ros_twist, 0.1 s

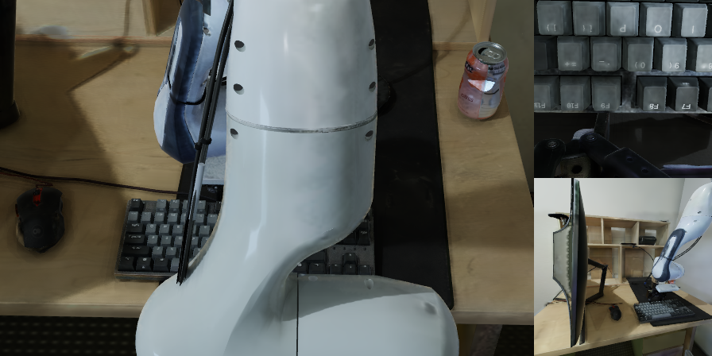R 485 72 17, 3 2 -100, 0 100 2, 88. Camera -409 3 985, 70 4 -71, 5 -100 0

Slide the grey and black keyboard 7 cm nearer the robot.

twist: {linear: {x: 0.130, y: -0.006, z: 0.070}, angular: {x: 0.01, y: -0.02, z: 0.00}}
gripper: {position: 0.088}
